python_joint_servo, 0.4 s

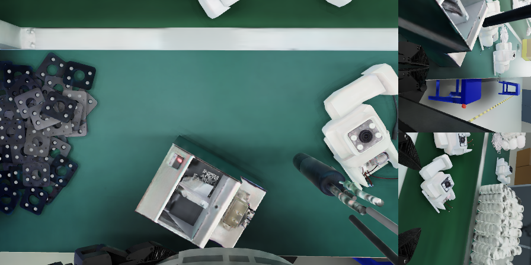R joints 19 -7 -28 -153 19 71 60, 374 -339 230, 78 21 -59, 26 -97 -1, 92. L joints 73 46 0 -126 -12 -21 -35, -5 87 88, 5 -86 -51, -100 -6 1, 0. Camera 276 19 809, -9 3 -100, 0 -100 -3
right.servo_j([0.330, -0.124, -0.482, -2.674, 0.327, 1.246, 1.050])
right.gripper.move(0.092)
left.servo_j([1.283, 0.798, -0.001, -2.195, -0.217, -0.368, -0.615])
left.gripper.move(0.000)

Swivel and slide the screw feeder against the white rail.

left.servo_j([1.215, 0.763, -0.073, -2.155, -0.269, -0.337, -0.602])
